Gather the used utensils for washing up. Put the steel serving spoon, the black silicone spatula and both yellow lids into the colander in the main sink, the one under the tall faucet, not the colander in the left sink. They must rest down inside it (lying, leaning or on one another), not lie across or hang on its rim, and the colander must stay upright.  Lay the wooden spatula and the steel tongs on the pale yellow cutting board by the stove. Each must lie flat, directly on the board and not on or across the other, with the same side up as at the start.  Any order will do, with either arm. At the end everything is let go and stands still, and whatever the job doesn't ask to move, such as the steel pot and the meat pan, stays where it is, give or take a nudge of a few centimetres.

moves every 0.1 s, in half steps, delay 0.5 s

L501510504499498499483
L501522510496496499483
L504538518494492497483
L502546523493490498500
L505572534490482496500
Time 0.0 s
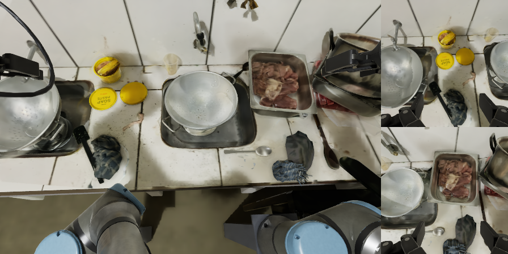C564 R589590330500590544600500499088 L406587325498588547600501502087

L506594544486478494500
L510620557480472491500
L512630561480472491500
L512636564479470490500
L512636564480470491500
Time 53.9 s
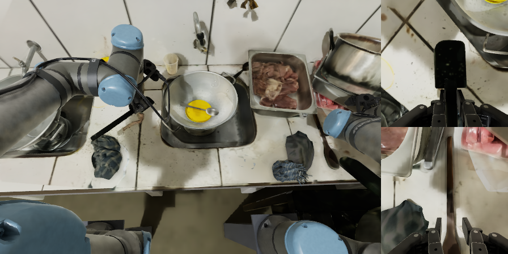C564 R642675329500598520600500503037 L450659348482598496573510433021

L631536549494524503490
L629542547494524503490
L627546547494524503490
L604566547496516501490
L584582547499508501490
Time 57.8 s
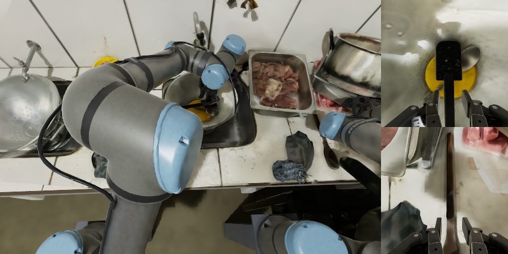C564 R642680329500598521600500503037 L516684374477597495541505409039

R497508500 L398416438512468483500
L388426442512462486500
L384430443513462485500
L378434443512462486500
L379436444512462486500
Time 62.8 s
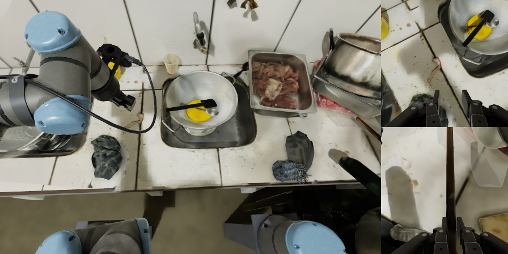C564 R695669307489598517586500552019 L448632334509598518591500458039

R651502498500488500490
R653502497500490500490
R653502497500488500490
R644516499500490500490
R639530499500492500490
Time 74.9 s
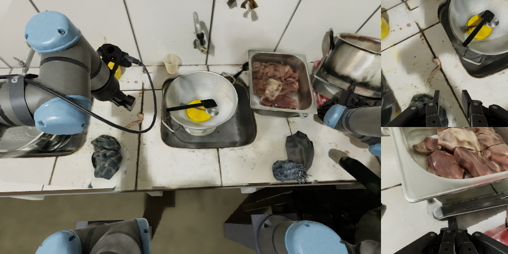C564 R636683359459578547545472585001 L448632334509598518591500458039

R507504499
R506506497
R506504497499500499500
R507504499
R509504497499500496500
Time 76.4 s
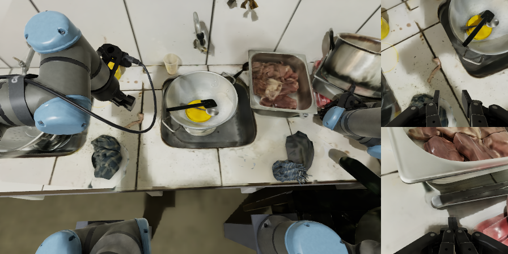C564 R640686358465581548544469584001 L448632334509598518591500458039

R500498500
R501496501
R501494501
R501494501
R501496501
hold
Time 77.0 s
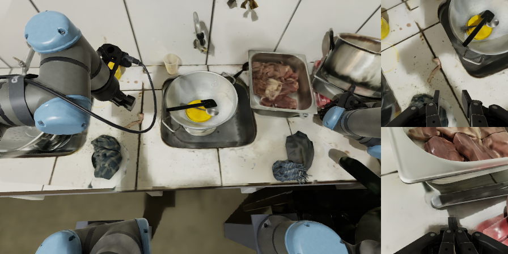C564 R640686358465581548544469584000 L448632334509598518591500458039

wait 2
R497482494504490493500
R493466484506480489500
R496460470500466483536
R503468463493462482536
R518472449482450476536
R528476440474440470524
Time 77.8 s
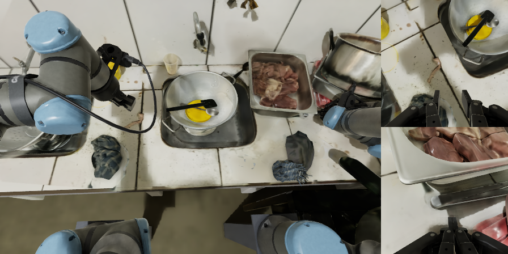C564 R641685359465581548544469584001 L448632334509598518591500458039

R537474428464424463512
R539472423458416457500
R528476451479408459500
R516486482505404465500
R497498520534402478500
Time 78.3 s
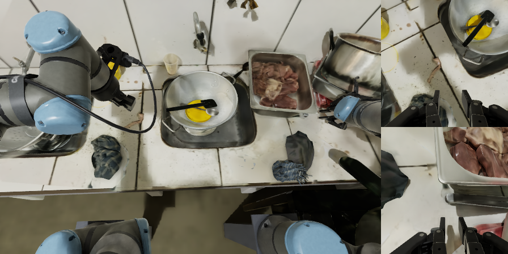C564 R643677349466590529506472596036 L448632334509598518591500458039

R490502532548402484500
R482504545552408491500
R482506545548416492500
R484506538538432494500
R485508531531442495500
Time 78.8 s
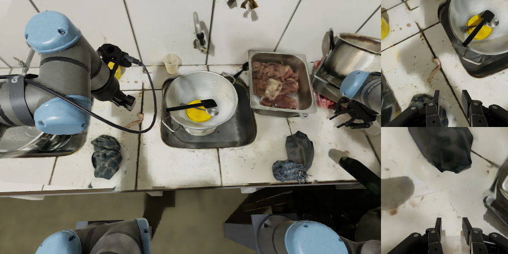C564 R648673340486599503442489581037 L448632334509598518591500458039

R490506521521460496500
R493508515516470499500
R496506504508486500500
R499506499503494500500
hold
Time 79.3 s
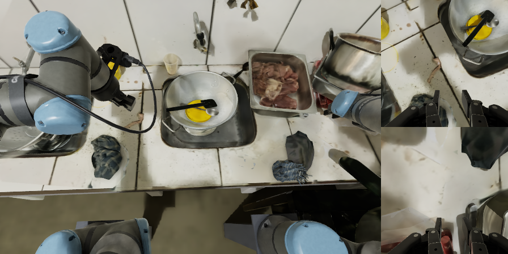C564 R645673350483594529405477520037 L448632334509598518591500458039

hold
hold
hold
R500500494494508503464
R502500493490516504464
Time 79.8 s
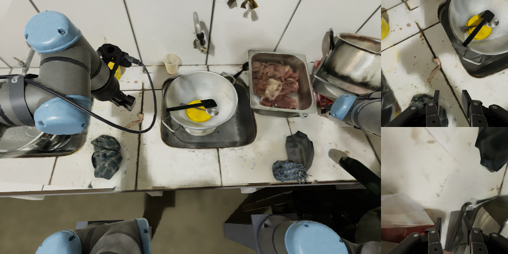C564 R644674353479591535403477501037 L448632334509598518591500458039

R504498485482530504464
R505496479475540502479
R506494466465556504493
R508494462459566506500
R508494456452582508500
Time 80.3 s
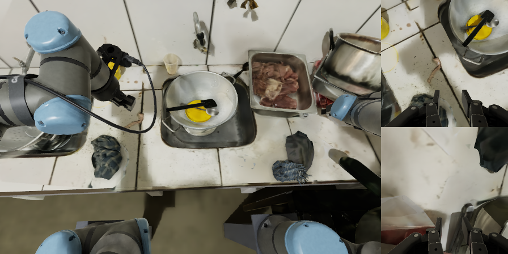C564 R644674352479592534403476504029 L448632334509598518591500458039

R506494455446590508500
R499492465446594513500
R493494476449594519500
R473498504474592542500
R460502522498590558500
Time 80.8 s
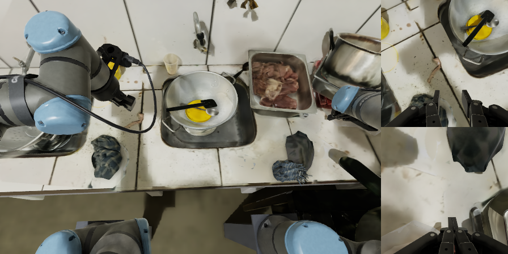C564 R645674345485598516415479548001 L448632334509598518591500458039

R448504542516584565500
R448506547515576564500
R455510549512564555500
R465514548512554550500
R475518541508540537500
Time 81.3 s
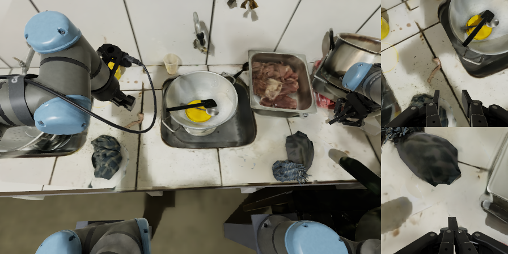C564 R642672340469595497473494596001 L448632334509598518591500458039

R481520535507532530500
R491514520503516514500
R497508506501506507500
hold
hold
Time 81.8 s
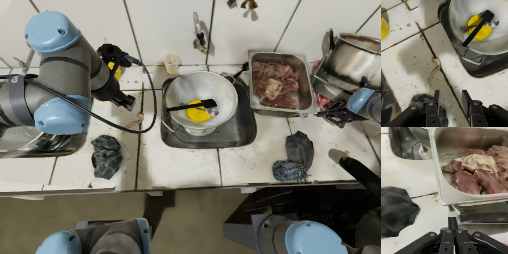C564 R631674352437569535535485593001 L448632334509598518591500458039

hold
hold
R490512507
R477524514
R471530517
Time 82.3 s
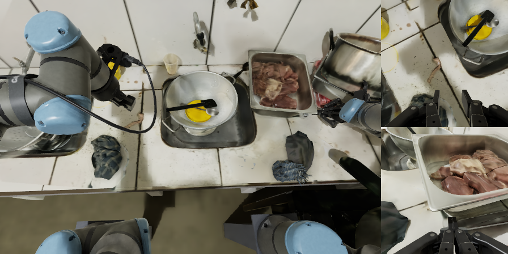C564 R630676354435564540542486590001 L448632334509598518591500458039

R476526512
R480520508
R482516507
R483516508
R483516508
R487512504
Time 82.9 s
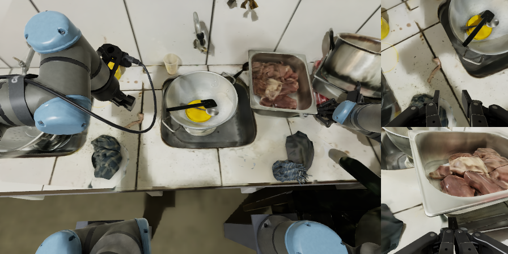C564 R627680356435564541542486590001 L448632334509598518591500458039

R493504501
hold
hold
R506502500500502500500
R513502502
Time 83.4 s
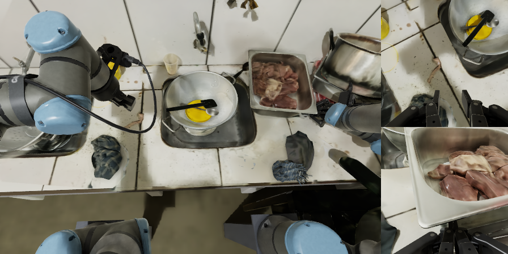C564 R624683358435564541542486590001 L448632334509598518591500458039

R525502498503504494500
R535500493506506492500
R540502489507508490500
R540500489506508492500
R538500491506508492500
R540500489504508490500
R524500493504506493500
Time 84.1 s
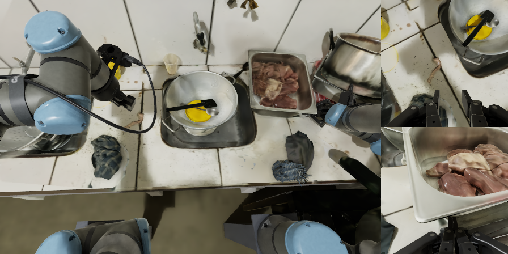C564 R626684358436565542543485589001 L448632334509598518591500458039

R510500496
hold
hold
hold
R497486491503492494500
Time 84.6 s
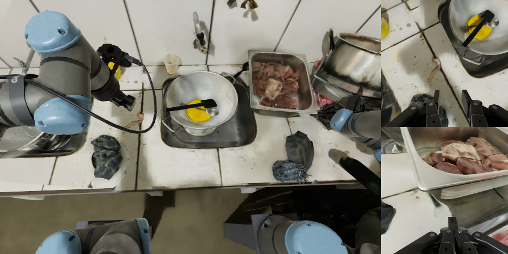C564 R635684356444567549547477585001 L448632334509598518591500458039

R495472486506484489500
R499464476506472480500
R505466473502468476500
R520474464492458466536
R532478458484452460536
R548482446475440449535
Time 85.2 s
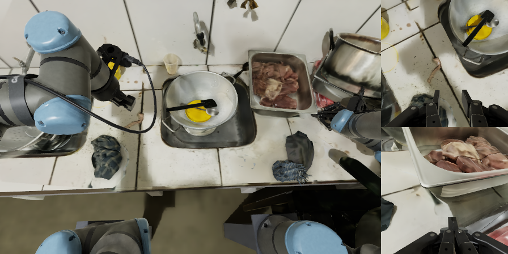C564 R635683355445567549545475586001 L448632334509598518591500458039

R553480440473432443524
R552480450471426436512
R543482464473422435500
R526488495506418452500
R510494513536412474500
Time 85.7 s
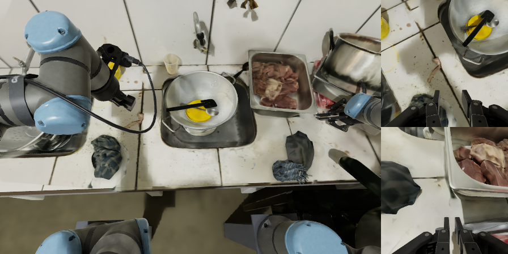C564 R639677347450582528510473596019 L448632334509598518591500458039

R494502534552408491500
R488502542551410492500
R485502545545418492500
R487504541541426494500
R487506532533442493500
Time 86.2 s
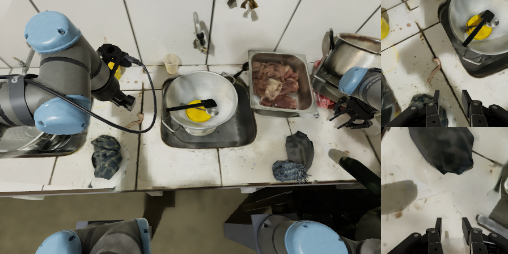C564 R648673339486599499445494583037 L448632334509598518591500458039

R491506528528452495500
R493504518520466497500
R494504514514474497500
R497502506507488499500
R499500504
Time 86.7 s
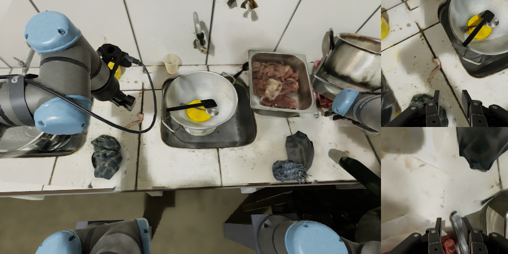C564 R646674348484595526406477526037 L448632334509598518591500458039

hold
hold
hold
R497516503
R493532507500502500500
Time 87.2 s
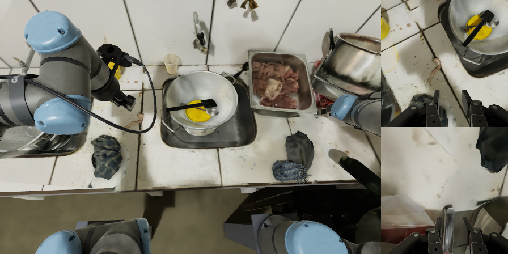C564 R644674352479591535403477501037 L448632334509598518591500458039

R490540510
R490536510500504500500
R493528510
R494524508
R496520507
R496522507
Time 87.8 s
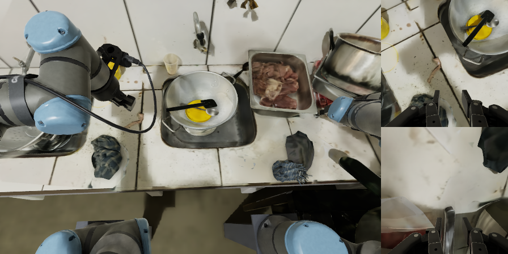C564 R643678353479591535403477502037 L448632334509598518591500458039

R497514506
R497508503
hold
hold
hold
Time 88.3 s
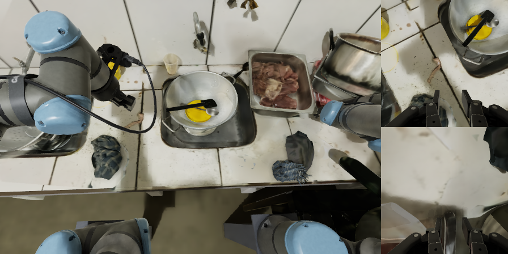C564 R642683355480591535403477503037 L448632334509598518591500458039

hold
R500500500499500501464
R500500500499500501464
R501500501500500500464
R503498500501500499479
R501500499500500500480
R499500499499500501480
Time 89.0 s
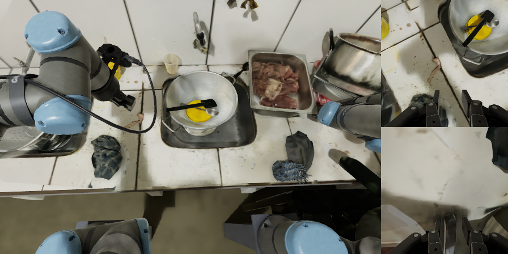C564 R642685355480591535403477503036 L448632334509598518591500458039

hold
hold
hold
hold
hold
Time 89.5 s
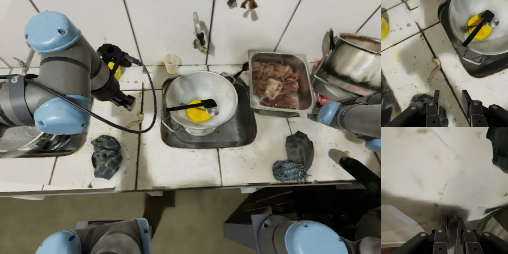C564 R642685355479591535403477503021 L448632334509598518591500458039

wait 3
R503496483500496500490
R505494468499492499490
R506494452499490499490
R506494452499492499490
R506490449499492501490
R506488449497490500490
R507480441493488501490
R508472434489488500490
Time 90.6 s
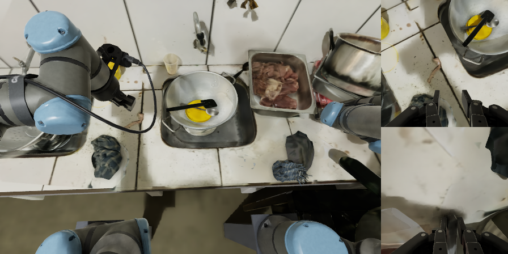C564 R642684352479592534403477501021 L448632334509598518591500458039

R511460428484490498490
R511454431486490497490
R511442428480490497490
R513434424475492497490
R514424422470494495490
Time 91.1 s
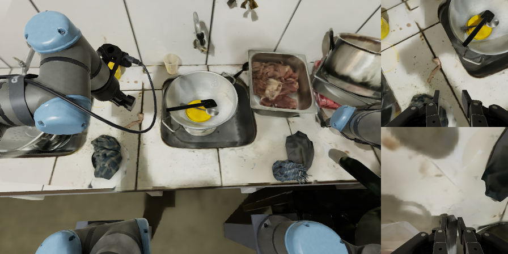C564 R644681340476593529403477494021 L448632334509598518591500458039

R514426422470496495490
R514428420473496495490
R513434415476498495490
R511444422486500497490
R511450434492500497490
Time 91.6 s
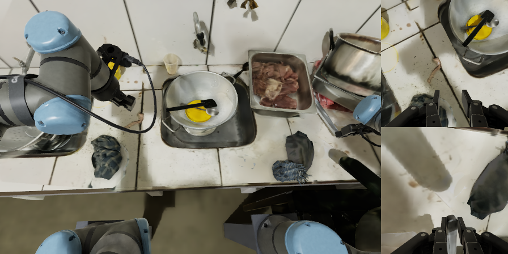C564 R646667321476597509403477490021 L448632334509598518591500458039

R512460452503500500490
R512464466507500502490
R536464471506488500490
R558458468499476499490
R595452461493460498490
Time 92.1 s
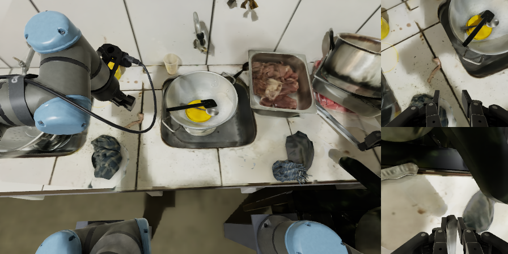C564 R648654305479598494403478492021 L448632334509598518591500458039

R612452455490454498490
R632470455494454500490
R639486460501458501490
R645506466504460504490
R643512470506460503490
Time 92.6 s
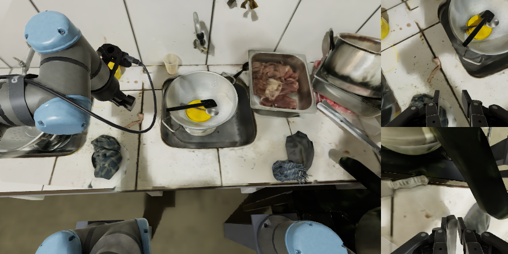C564 R657644296480598493404479483021 L448632334509598518591500458039

R642524468504462504490
R642528465504462504490
R639536463507478507490
R636542460513492510490
R629552455515510513490
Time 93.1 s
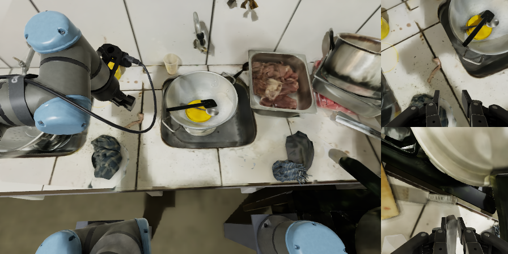C564 R687639288483598486416478451021 L448632334509598518591500458039

R627558453517516514490
R622564451517522514490
R622566451517522514490
R621568450517520514490
R622566451517520514490
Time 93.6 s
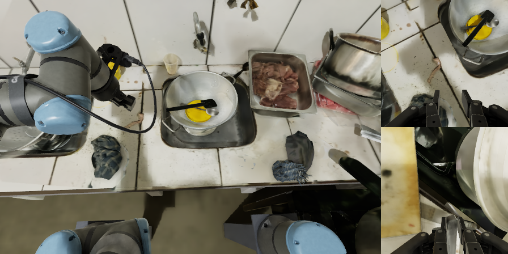C564 R719646280481598489427479435021 L448632334509598518591500458039

R614572454517520514490
R605576456515520513490
R580574467513518510490
R561568477508514506490
R531552489504508504490
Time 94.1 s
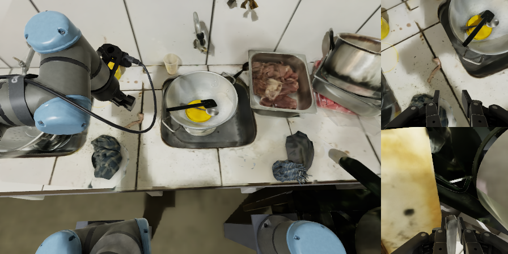C564 R750661267469595508419478445021 L448632334509598518591500458039

R517540492503504503490
R503532497
R501532499
R500522500
R499516499
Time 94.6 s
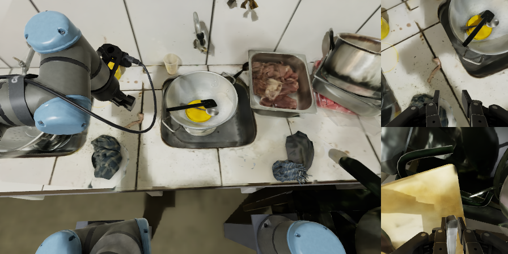C564 R767674261465591520415477453021 L448632334509598518591500458039

R499508499
R499506499
R499506499
R499506499
R500504500
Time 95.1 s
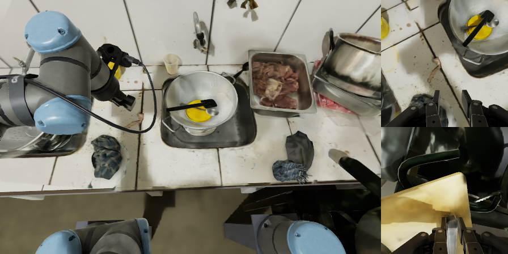C564 R769680260464591521414477454021 L448632334509598518591500458039

hold
hold
hold
hold
R500498500500500500522
R500500500500500500522
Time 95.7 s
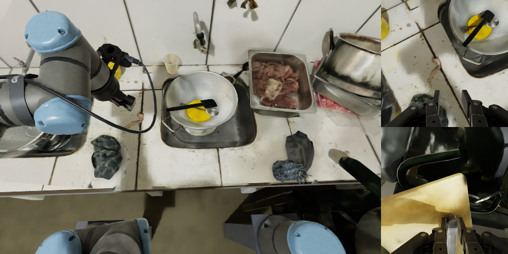C564 R768681260464591521414477454021 L448632334509598518591500458039

R500500500500500500522
R500500500500500500515
hold
hold
hold
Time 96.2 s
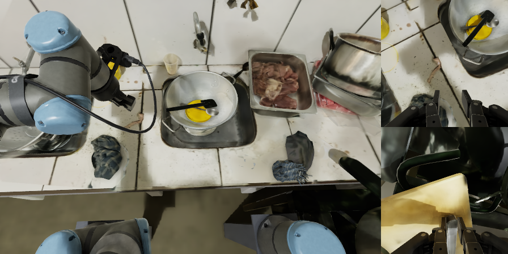C564 R768681260464591521414477454024 L448632334509598518591500458039

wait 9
R506480497
R511462495500502497500
R516440490
R513432490499502496500
R509404497493502487500
R499400504488502481500
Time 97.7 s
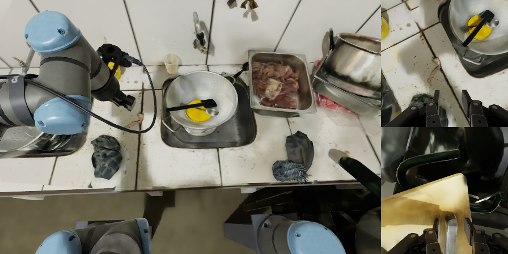C564 R768681260464591521414476454043 L448632334509598518591500458039

R494388511486502477500
R494394511488502479500
R494420508489502483500
R496436507490502487500
R499470504494500494500
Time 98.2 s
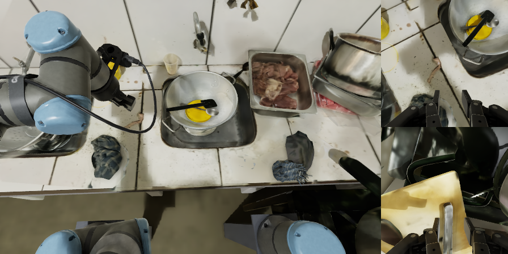C564 R771666259469593520412480456043 L448632334509598518591500458039

R499486501
hold
hold
hold
hold
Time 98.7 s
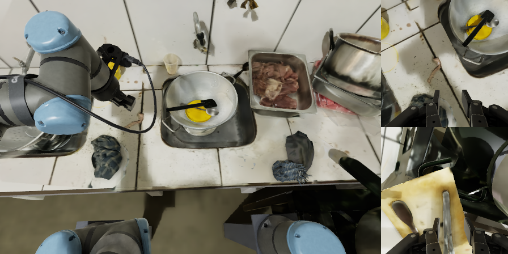C564 R770647261482598512410488459043 L448632334509598518591500458039

hold
hold
hold
hold
hold
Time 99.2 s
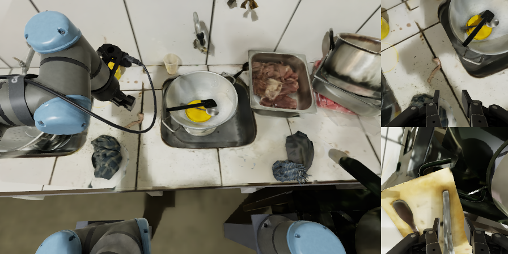C564 R770646261482598511410488459043 L448632334509598518591500458039

hold
hold
hold
hold
